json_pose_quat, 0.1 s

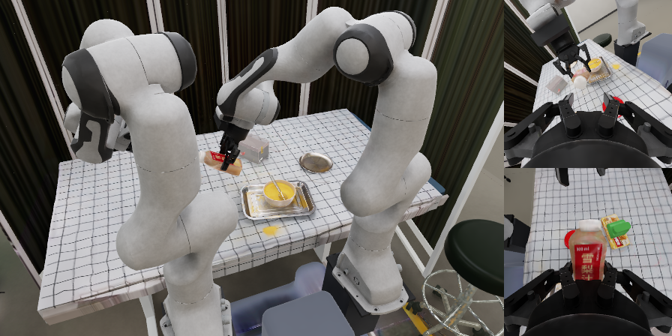R 430 61 163, 0 43 -90, 100 -5 -3, 57. L 425 216 221, -4 -81 -58, -89 29 -36, 63. Camera -533 262 889, 75 -24 -61, -30 -95 0
{"right": {"position": [0.430, 0.061, 0.163], "rotation": [0.162, -0.709, -0.669, -0.150], "gripper": 0.057}, "left": {"position": [0.425, 0.216, 0.221], "rotation": [0.251, 0.454, -0.764, 0.383], "gripper": 0.063}}

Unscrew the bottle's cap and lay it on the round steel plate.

{"right": {"position": [0.430, 0.074, 0.171], "rotation": [0.163, -0.701, -0.672, -0.173], "gripper": 0.017}, "left": {"position": [0.434, 0.211, 0.236], "rotation": [0.260, 0.434, -0.743, 0.439]}}
